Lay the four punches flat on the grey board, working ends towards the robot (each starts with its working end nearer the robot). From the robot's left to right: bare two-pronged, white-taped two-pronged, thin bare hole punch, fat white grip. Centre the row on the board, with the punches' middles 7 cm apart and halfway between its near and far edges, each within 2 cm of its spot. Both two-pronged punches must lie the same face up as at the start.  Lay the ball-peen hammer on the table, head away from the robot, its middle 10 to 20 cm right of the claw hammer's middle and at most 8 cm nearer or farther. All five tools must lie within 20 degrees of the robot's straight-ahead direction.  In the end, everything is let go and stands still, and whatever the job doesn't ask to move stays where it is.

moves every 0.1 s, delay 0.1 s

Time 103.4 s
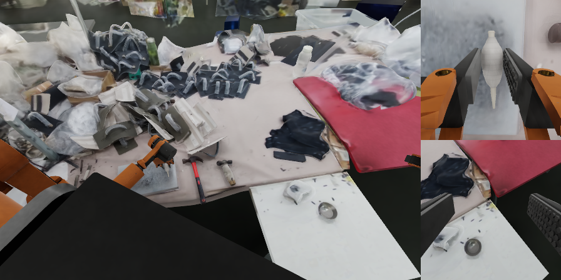C550 R654625331532567566590499457072e614631232 L439721392493595529597500523023e411646298 E527550

L499504500
L500506500
L500506500
L500505500
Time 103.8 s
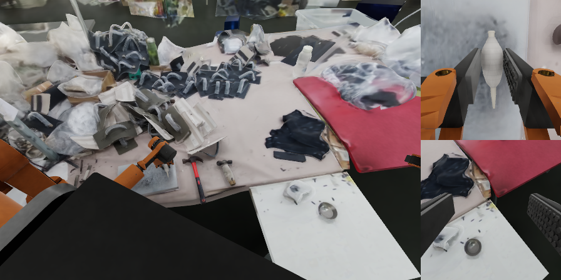C550 R654625331532567566590499457072e614631232 L438723392493595529597500523023e410646298 E527550

L500505501
L500503501
hold
hold
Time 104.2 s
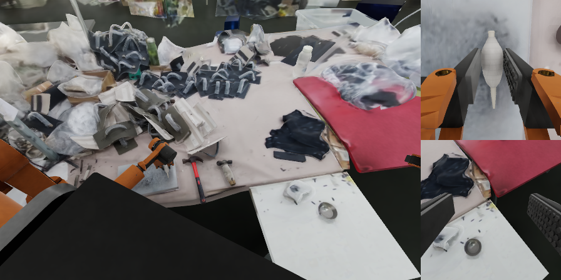C550 R654625331532567566590499457072e614631232 L438725392493595529597500523023e410646298 E527550

hold
L500500500500500500524
L500500500500500500524
L500500500500500500522
L500500500500500500508
L500487500
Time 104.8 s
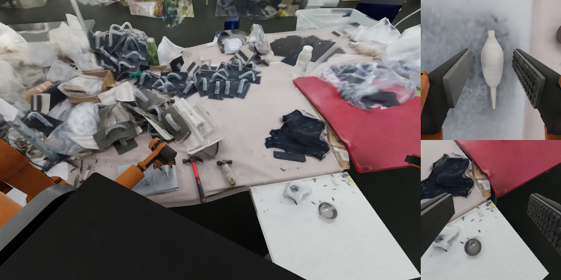C550 R654625331532567566590499457072e614631232 L438725392493595529597500523044e410646298 E527550

L500475500
L500471500
L500471500
L500483500
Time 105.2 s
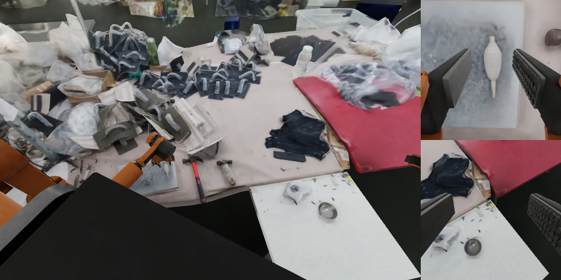C550 R654625331532567566590499457072e614631232 L438713391493595529597500524044e410646298 E527550

L500497500
hold
hold
L495501502e499500502
L479505507499501502500e495498505
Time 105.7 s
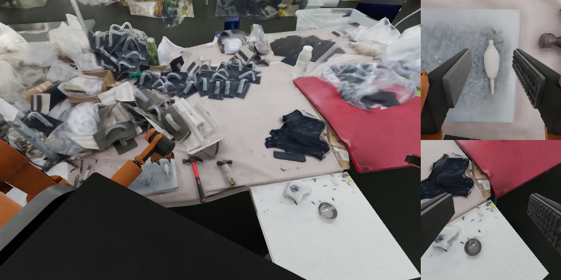C550 R654625331532567566590499457072e614631232 L438712392493595529597500523044e410645300 E527550

L457510513497500505500e491497509
L435513518497500506500e487495512
L419512521497500506500e482494513
L406512518495498506500e480492516
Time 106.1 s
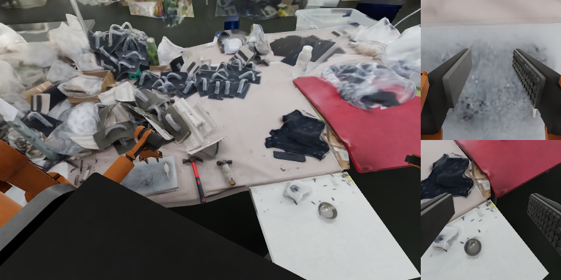C550 R654625331532567566590499457072e614631232 L411718398485596525597510521044e404643303 E527550

L397510515495498505500e478490518
L393508509496497503500e476489517
L397505502497496501500e477488516
L401503497498496499500e477487516
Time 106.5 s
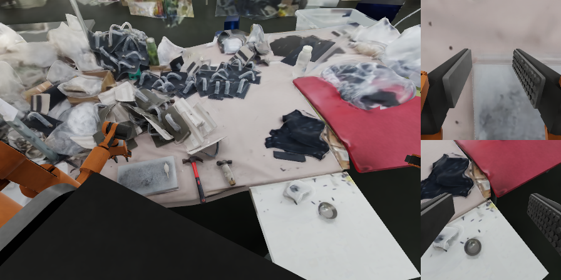C550 R654625331532567566590499457072e614631232 L367722401480596517596516523044e395639310 E527550

L410502492500496497500e478486516
L423501490502497495500e479486514
L436502489503497494500e481486514
L448501492504497494500e483487513
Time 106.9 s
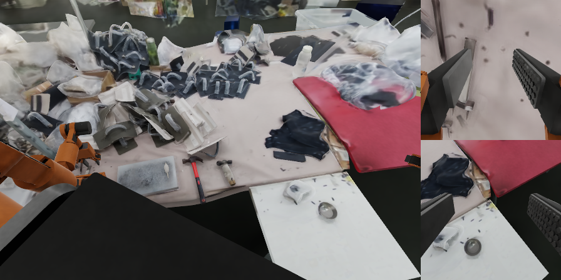C550 R654625331532567566590499457072e614631232 L333723396485597517596510527044e387633316 E527550

L461501494505497494500e486488511
L472500496505497495500e490491508
L483501497504498497500e494494505
L491500499503499498500e497497503
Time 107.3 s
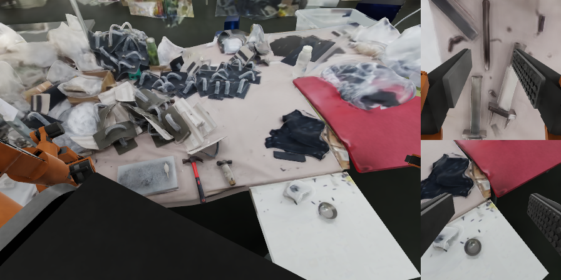C550 R654625331532567566590499457072e614631232 L321724393491597523595501530044e382629320 E527550

L497500500e498499501
hold
hold
hold
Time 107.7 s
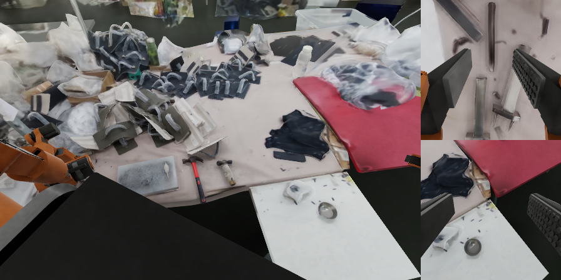C550 R654625331532567566590499457072e614631232 L320724393492597525595500530044e381628320 E527550

hold
L499506500500500500485
L499511500500500500485
L500511501500500500488
L500508501
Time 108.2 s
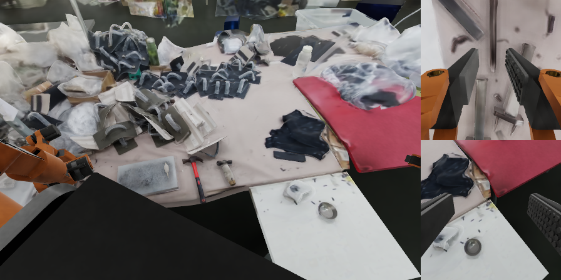C550 R654625331532567566590499457072e614631232 L320727393492597525595500531028e380628320 E527550

L500506501
L500506500
L500506500
L500506500
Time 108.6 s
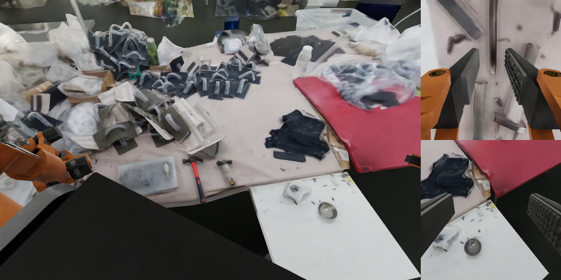C550 R654625331532567566590499457072e614631232 L320730393492597525595500531028e380627321 E527550

L500505501
L500503501
hold
hold
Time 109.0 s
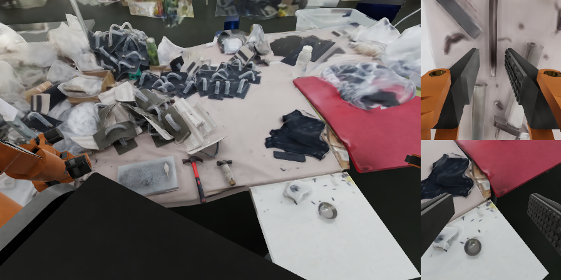C550 R654625331532567566590499457072e614631232 L320731393492597525595500531028e379627322 E527550

hold
hold
L500501500500501500472
L500501500500501500472
L500500500500500501482
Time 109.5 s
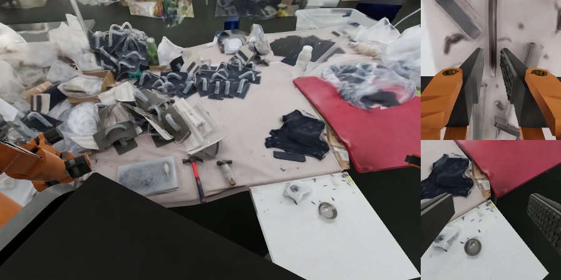C550 R654625331532567566590499457072e614631232 L320731394493597525595500530006e379627322 E527550

L500500500500500501494
L501501500500500500494
L500500500500500500494
L500493500
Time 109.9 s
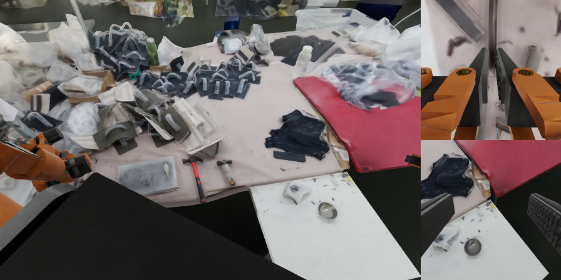C550 R654625331532567566590499457072e614631232 L319731394492596525595500530007e379627322 E527550

L500485500
L500483500
L500483500
L501490500
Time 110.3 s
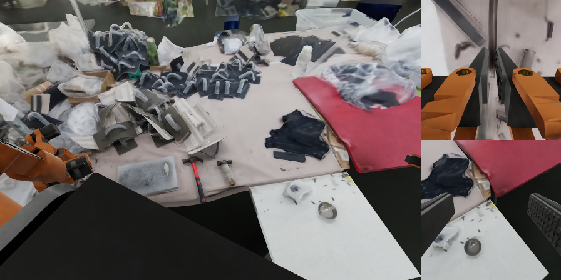C550 R654625331532567566590499457072e614631232 L319723395492596525596501529007e380628321 E527550

L500497500
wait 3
Le500501500
L501498500499500502494e500502497
L504496501497500504494e501505493
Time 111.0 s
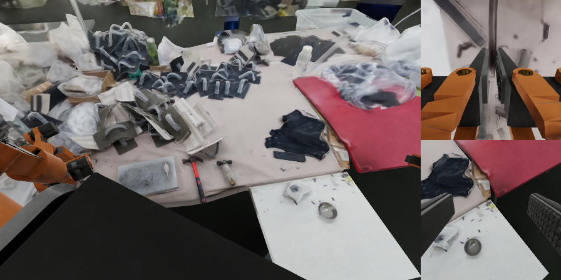C550 R654625331532567566590499457072e614631232 L319722395490596525595502530007e381629319 E527550

L509494503496501506494e502507490
L516493505497501507494e504510487
L526494506497502507494e505512484
L538496507498503507494e505513481
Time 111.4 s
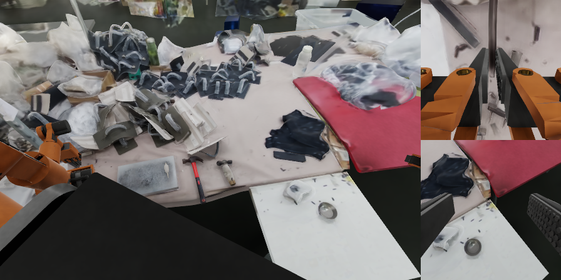C550 R654625331532567566590499457072e614631232 L326719397481596520595512530007e382632314 E527550

L551498507499503506494e507514479
L566501504499503505494e507514478
L579504499501504503494e508514477
L588506492502505500494e509514475
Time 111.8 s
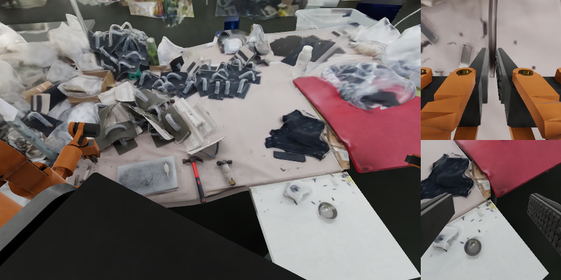C550 R654625331532567566590499457072e614631232 L353718400475594522595519527007e385638306 E527550

L594507484501504497494e509512476
L596507476501503495494e509511477
L594505470502503494494e509510476
L587503466501502493494e508509477
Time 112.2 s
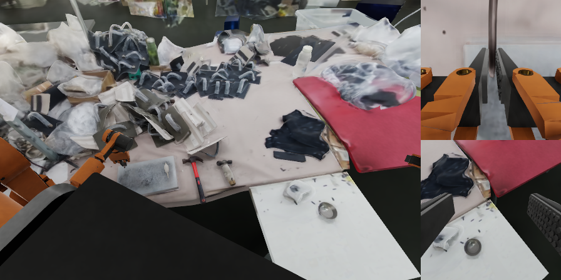C550 R654625331532567566590499457072e614631232 L393720392483595525597511523007e389642296 E527550

L576501466500501492493e507507481
L562499469500501493494e506506484
L545498475500500495493e504504487
L526499484500500497493e503502492
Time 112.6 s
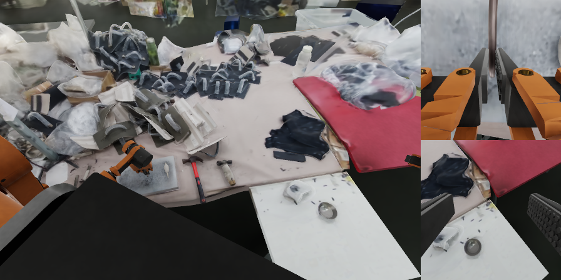C550 R654625331532567566590499457072e614631232 L420720379492596526597502523007e391645290 E527550

L509500494e501501497
hold
hold
hold
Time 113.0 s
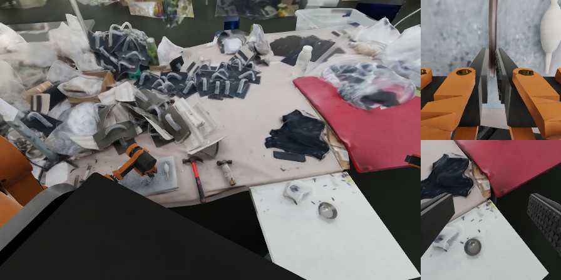C550 R654625331532567566590499457072e614631232 L422720378493596526597501523007e392645288 E527550

hold
L501504500
L501507500
L500507500
L500506501
L500506500
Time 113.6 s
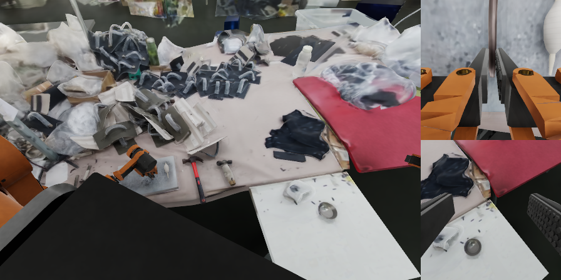C550 R654625331532567566590499457072e614631232 L422723378493596526597501523007e392645288 E527550

L500505500
L500505500500500499493
L501504500
hold
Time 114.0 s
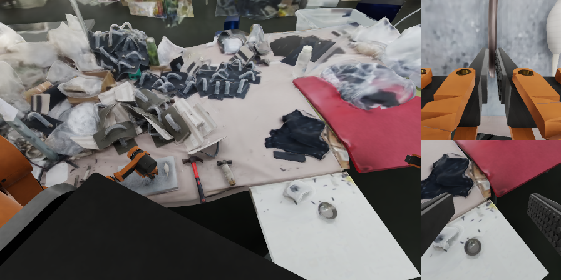C550 R654625331532567566590499457072e614631232 L423725378494596526597500523007e392645288 E527550

hold
hold
hold
L499500500500500500540
L500500500500500500540
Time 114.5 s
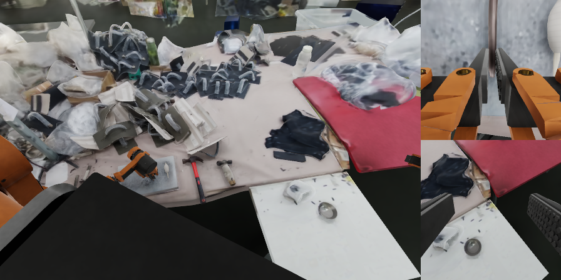C550 R654625331532567566590499457072e614631232 L423725378494596526597500523012e392645288 E527550

L500500500500500500534
L500500500500500500515
L500493500
L500485500
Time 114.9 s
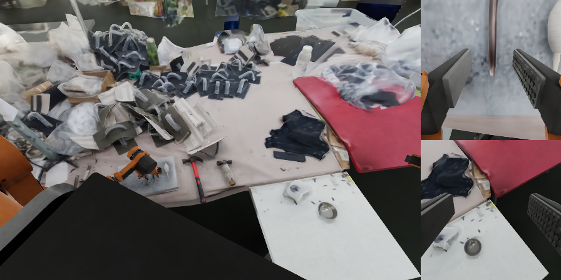C550 R654625331532567566590499457072e614631232 L423724378494596526597500523044e392645288 E527550

L500482500
L500483500
L500490500
L500497500
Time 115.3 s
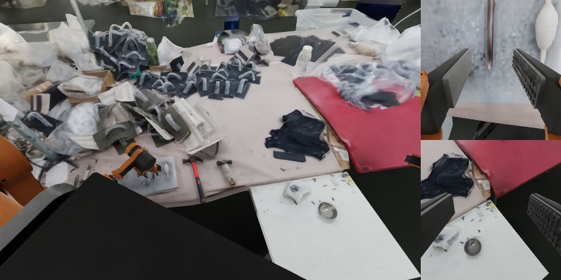C550 R654625331532567566590499457072e614631232 L424717377495596526597499523044e392645288 E527550

hold
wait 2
L497501502e500500502
L489503505499501501500e499499503
L476504508498502503500e498499505
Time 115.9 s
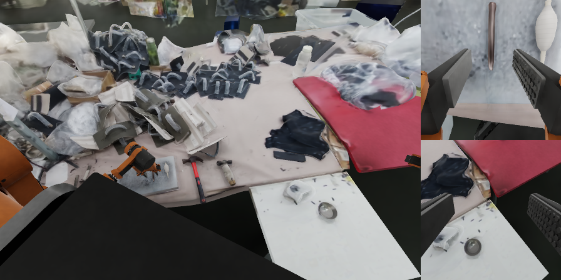C550 R654625331532567566590499457072e614631232 L421718378494597525597500522044e391645289 E527550

L465505512498502503500e496498505
L456506515498502503500e494497505
L448506516498502504500e493496507
L442506515498503504500e492496507
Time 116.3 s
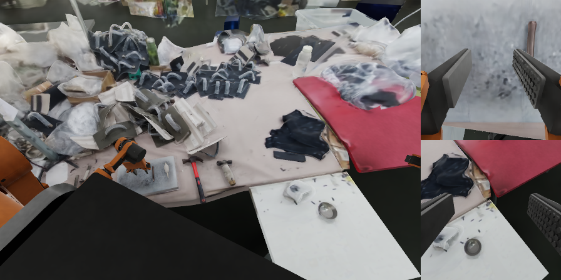C550 R654625331532567566590499457072e614631232 L403721383489597522598507518044e389644291 E527550

L436505514498503503500e491495507
L434504511498502501500e492495507
L433503509499501500500e492495508
L436502506499501499500e492495508
